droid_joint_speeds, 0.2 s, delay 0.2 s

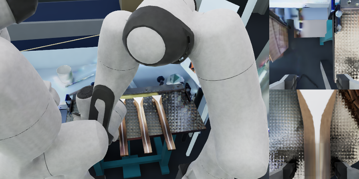R joints 59 30 0 -139 -2 170 135, 239 173 11, 0 0 -100, -49 -87 0, 57. L joints 8 -9 24 -165 9 157 69, 305 401 142, 0 0 -100, 0 -100 0, 56. Camera -230 71 744, 71 -10 -70, -14 -99 0

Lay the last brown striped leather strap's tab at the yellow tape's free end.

[0.00, -0.02, 0.00, -0.01, 0.00, 0.00, 0.01, 0.66, 0.00, 0.00, 0.00, 0.00, 0.00, 0.00, 0.00, 0.26]
